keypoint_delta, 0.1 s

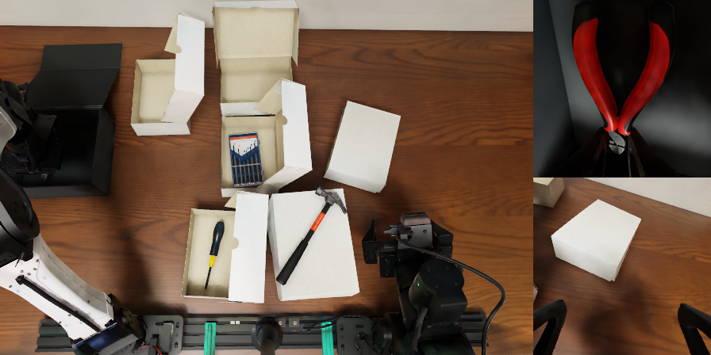R 275 653 134, 9 47 88, 96 -29 6, 90. L -470 756 275, -23 97 -3, 97 23 5, 15. Camera 790, 3 94 33, 100 -3 0

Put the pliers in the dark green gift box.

R500500500 L500505501524505500481495499
